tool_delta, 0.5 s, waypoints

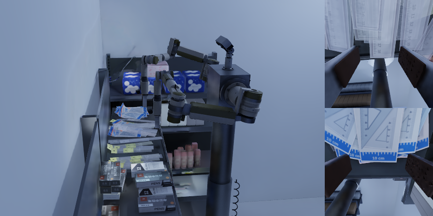R -122 721 2078, -2 100 1, -11 -1 99, 83. L -31 759 1803, -1 100 0, -1 0 100, 60. Camera 793, 0 34 94, 100 0 0

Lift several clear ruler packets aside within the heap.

R500500500500500500501 L500499511500500500499
